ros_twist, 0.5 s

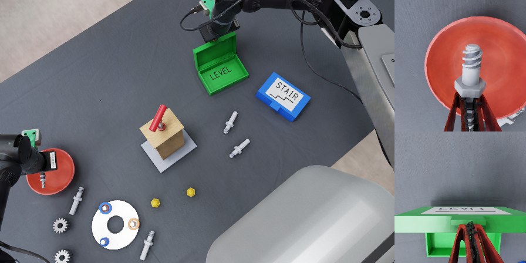R 589 -311 130, 19 -4 -98, -20 -98 0, 0. L 593 316 96, 12 17 -98, -46 -86 -20, 11. Camera 222 61 919, 21 -17 -96, -63 -77 0

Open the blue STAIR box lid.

right_twist: {linear: {x: -0.137, y: 0.012, z: 0.101}, angular: {x: -0.39, y: -0.49, z: 1.01}}
right_gripper: {position: 0.000}
left_twist: {linear: {x: -0.005, y: 0.000, z: -0.118}, angular: {x: 0.00, y: 0.00, z: 0.00}}
left_gripper: {position: 0.000}
